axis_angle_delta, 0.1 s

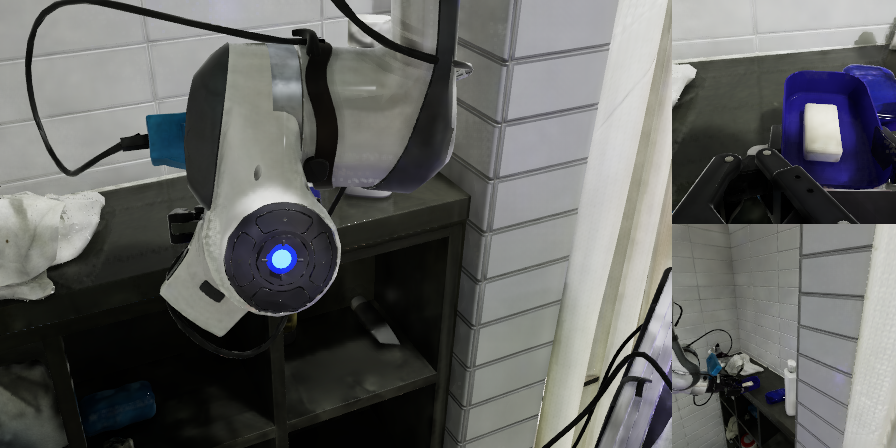R 496 -117 357, 62 -67 -41, -73 -68 0, 67. Camera 73 412 738, 43 -75 -51, -87 -50 0

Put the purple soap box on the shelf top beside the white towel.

position: 4.0 -2.2 -0.6; rotation: 0.35 0.89 0.29 1.2; gripper: 2.7
